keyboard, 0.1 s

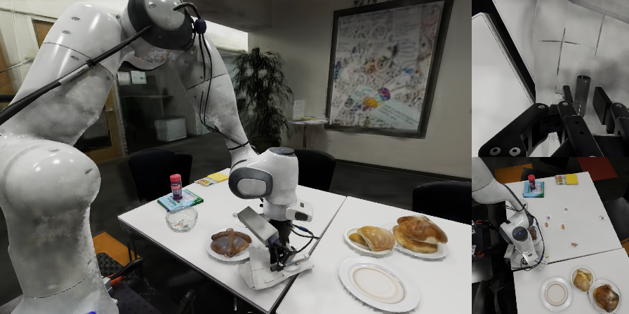R 106 504 566, -1 100 -1, -44 0 90, 30. Camera 534, -1 29 96, 100 3 0

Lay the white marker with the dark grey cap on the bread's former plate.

> x1
